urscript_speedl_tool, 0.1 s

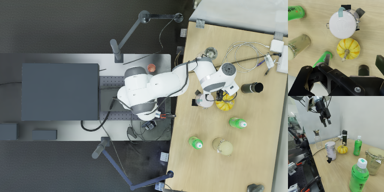R 488 1701 49, 11 95 -29, 11 27 96, 88. Camera 2013, 3 100 1, 100 -3 0

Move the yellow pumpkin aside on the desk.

speedl(in_tool([-0.139, -0.008, 0.182, -0.21, 0.14, 0.20]), a=5)
rq_move(1)
